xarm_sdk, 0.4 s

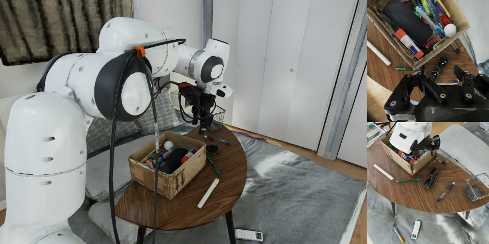R 626 74 146, -11 22 -97, 60 79 11, 72. Camera -49 -351 583, 72 53 -45, 57 -82 -5
arm.set_servo_cartesian([625.9, 73.5, 145.6, 173.5, -12.4, 144.2])
arm.set_gripper_position(685)

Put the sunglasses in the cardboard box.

arm.set_servo_cartesian([670.3, 83.8, 101.2, 179.2, -23.3, 115.7])
arm.set_gripper_position(689)
